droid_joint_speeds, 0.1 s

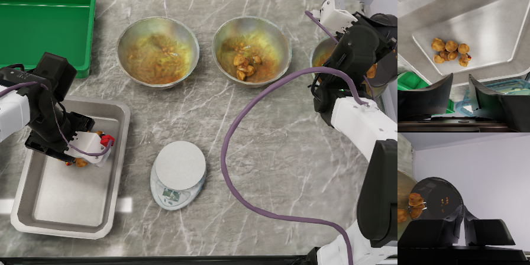R joints -4 102 59 41 36 -83, 476 -461 239, 77 -64 -4, -4 -11 99, 4. L joints -19 97 68 -62 10 94, 285 219 69, -7 -16 -98, -92 39 0, 40. Camera 3 -10 848, 37 -8 -93, -2 -100 8

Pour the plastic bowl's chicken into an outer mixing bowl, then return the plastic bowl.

[0.19, 0.34, -0.27, 1.15, -0.06, -0.75, 1.00, 0.00, 0.00, 0.00, 0.00, 0.00, 0.00, 0.51]
